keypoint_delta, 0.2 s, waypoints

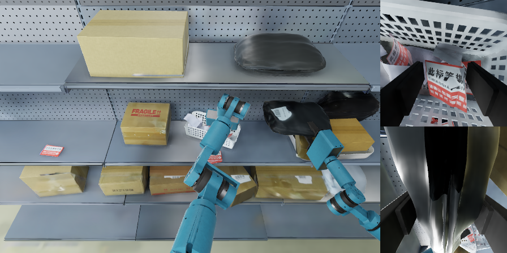R 490 684 643, -15 1 99, 0 100 -1, 49. L 154 802 760, 10 91 40, 97 0 -24, 49. Base. Camera 873, 0 72 69, 100 0 0

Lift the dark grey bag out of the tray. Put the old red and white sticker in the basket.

R500500500500543500500458500 L500505499496500501505500499 B500500500
